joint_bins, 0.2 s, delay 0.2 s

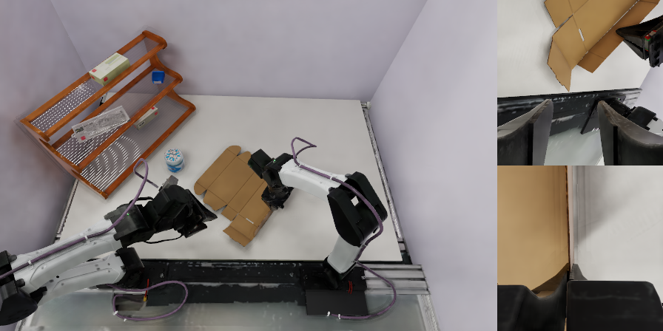R joints 40 99 63 -55 14 74, 224 -127 37, 15 -19 -97, -58 -81 7, 2. L joints -54 47 35 -36 -6 -86, 132 82 141, 48 -51 -72, 37 -63 69, 44. Camera -184 1 969, 52 -4 -85, 0 -100 5

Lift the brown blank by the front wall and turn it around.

126 131 132 135 123 97 0 132 134 131 127 131 133 130
